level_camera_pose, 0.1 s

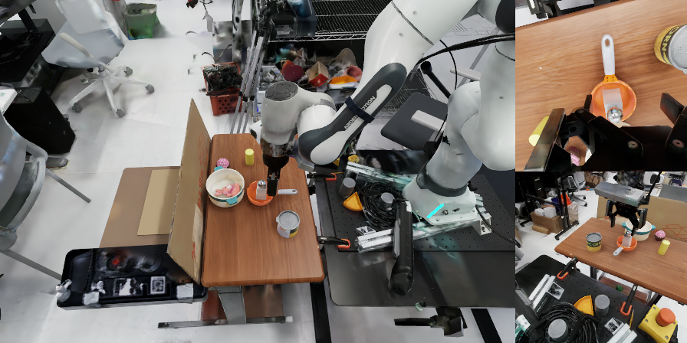R 48 725 537, -1 100 0, -14 0 -99, 88. Camera 824, 0 78 63, 100 0 0
R512681384499600500486500401088

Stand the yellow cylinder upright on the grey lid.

R502679405499600500486500401088
